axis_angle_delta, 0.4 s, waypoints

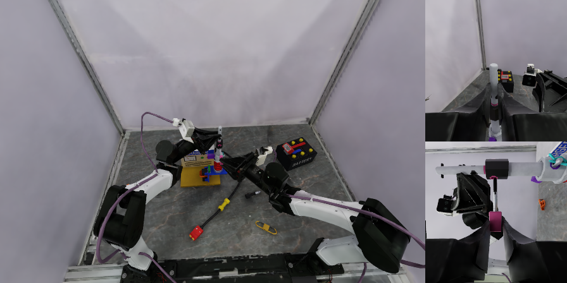R 306 9 281, 73 68 4, 1 4 -100, 19. L 388 34 345, 35 -87 35, -93 -38 -2, 12. Camera -123 67 893, 65 -2 -76, -5 -100 -2

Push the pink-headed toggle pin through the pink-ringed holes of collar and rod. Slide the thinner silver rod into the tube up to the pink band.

right position: 0.6 0.0 0.1; rotation: 0.10 0.19 -0.98 0.7; gripper: 0.0
left position: 0.0 0.0 0.0; rotation: 0.33 -0.43 -0.84 0.1; gripper: 0.0
